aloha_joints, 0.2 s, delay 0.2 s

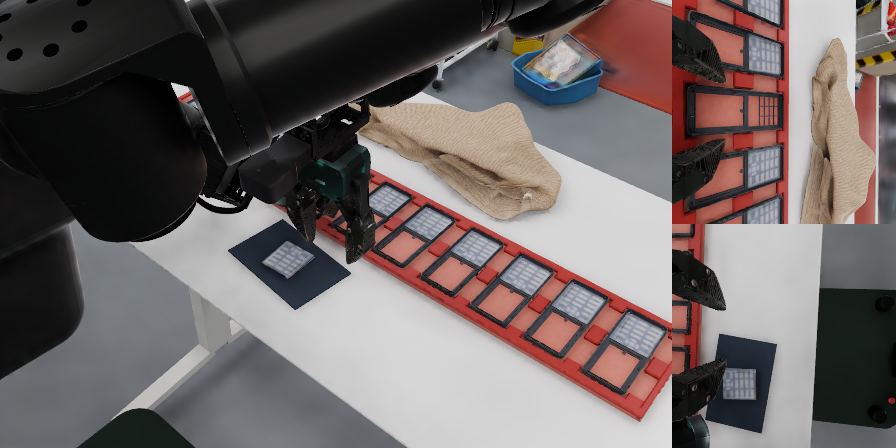R joints -111 -25 137 -113 9 -8 47, 346 -79 76, 1 0 -100, -6 100 0, 59. L joints -32 32 -69 -105 77 14 69, 466 55 14, 71 1 -71, 2 -100 0, 66. Camera -182 -559 763, 55 49 -67, 67 -75 0
[-0.555, 0.559, -1.205, -1.825, 1.349, 0.245, 1.208, 0.69, -1.936, -0.433, 2.389, -1.964, 0.156, -0.141, 0.819, 0.62]

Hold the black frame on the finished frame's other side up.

[-0.558, 0.561, -1.203, -1.832, 1.353, 0.248, 1.212, 0.42, -1.936, -0.433, 2.389, -1.964, 0.156, -0.141, 0.819, 0.63]
